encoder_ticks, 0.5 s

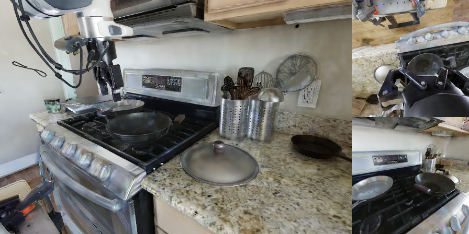R joints 1 -34 10 -158 11 129 13, 361 77 241, 8 6 -99, 16 98 7, 88. Camera 69 -421 359, 73 61 -32, 63 -77 -2
2056,1657,2165,250,2173,3519,2194,88

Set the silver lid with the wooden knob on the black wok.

1994,1799,2103,327,2120,3591,2097,88
